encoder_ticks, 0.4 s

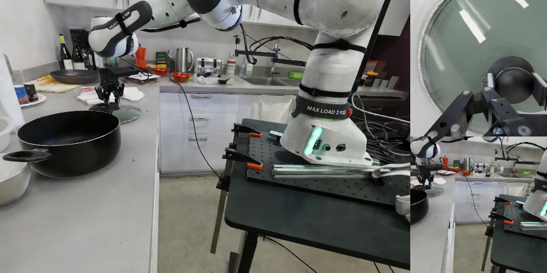R joints -22 73 15 -49 -18 121 6, 761 -198 49, 0 0 -100, 25 97 0, 46. Camera 175 568 359, 18 -88 -44, -97 -23 7
1792,2880,2223,1493,1843,3429,2116,46

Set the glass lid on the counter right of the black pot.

1789,2875,2224,1483,1842,3432,2119,86
